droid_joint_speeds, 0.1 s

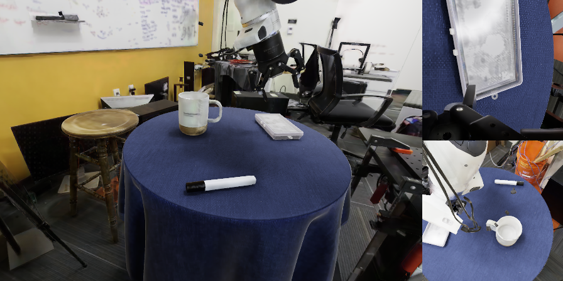R joints 1 23 -10 -118 -12 116 -113, 468 -128 125, -41 -20 -89, -83 -32 46, 88. Camera 467 510 269, 28 -85 -45, -94 -33 5

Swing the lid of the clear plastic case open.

[-0.02, 0.19, 0.04, 0.06, -0.04, 0.10, -0.09, 0.00]
